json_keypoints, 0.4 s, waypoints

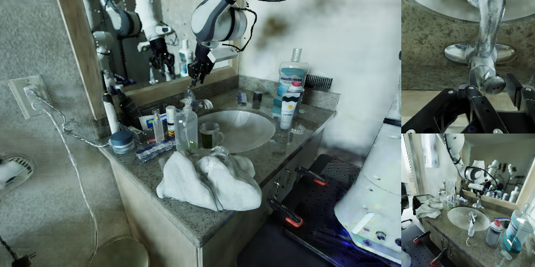R 686 -91 147, 34 -1 -94, 1 100 -1, 40. Camera 65 528 396, 61 -62 -50, -72 -69 -2
{"arm": {"points": [644.7, -89.9, 260.0, 685.6, -121.2, 147.6, 686.5, -61.0, 147.2]}}

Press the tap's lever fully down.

{"arm": {"points": [641.1, -89.4, 264.7, 682.0, -120.0, 152.1, 682.8, -60.4, 152.0]}}
